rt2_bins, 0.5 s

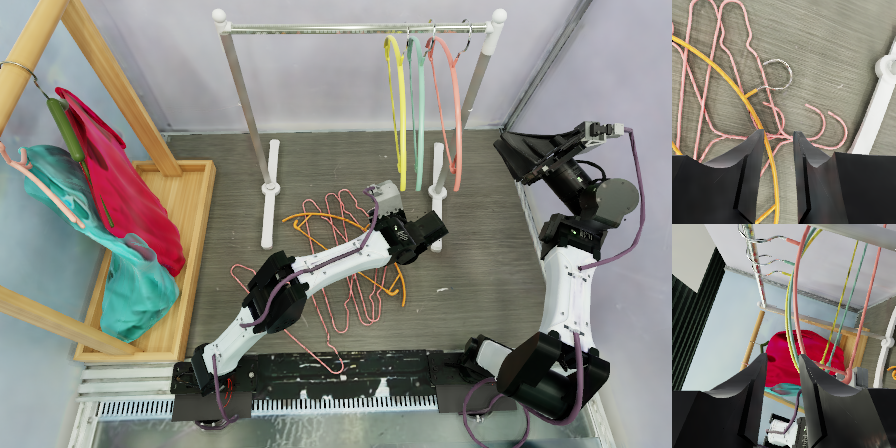R 336 -291 437, 79 57 22, 31 -7 -95, 31. L 333 -121 118, 80 9 -59, 25 -95 19, 27. Camera -86 28 947, 46 -2 -89, -3 -100 1

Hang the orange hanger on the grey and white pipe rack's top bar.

0 128 128 128 128 128 128 162 126 124 118 139 130 132 177
